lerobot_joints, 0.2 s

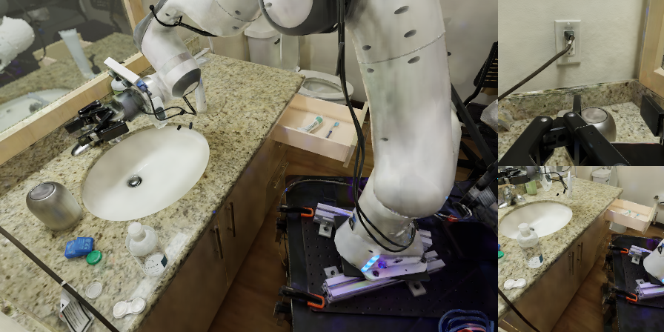R joints -29 30 0 -106 95 101 42, 102 699 200, -76 64 -7, 64 77 0, 61. Camera -356 276 608, 68 4 -73, 6 -100 0
{"j1.pos": -29.1, "j2.pos": 30.3, "j3.pos": 0.4, "j4.pos": -106.5, "j5.pos": 95.1, "j6.pos": 100.8, "j7.pos": 42.0, "grip.pos": 70}

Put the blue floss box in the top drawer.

{"j1.pos": -29.6, "j2.pos": 29.0, "j3.pos": 0.4, "j4.pos": -108.7, "j5.pos": 95.5, "j6.pos": 99.4, "j7.pos": 40.9, "grip.pos": 70}
